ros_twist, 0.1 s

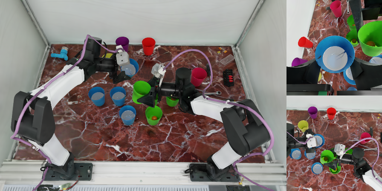R 293 0 177, 18 97 -14, -97 20 16, 69. L 387 59 216, 26 -88 -40, -94 -14 -30, 70. Camera -170 -6 923, 52 0 -86, 1 -100 1

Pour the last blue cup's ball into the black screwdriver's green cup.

right_twist: {linear: {x: 0.000, y: 0.000, z: 0.000}, angular: {x: 0.00, y: 0.00, z: 0.00}}
right_gripper: {position: 0.065}
left_twist: {linear: {x: 0.011, y: 0.230, z: -0.015}, angular: {x: -0.19, y: 0.26, z: 0.59}}
left_gripper: {position: 0.066}
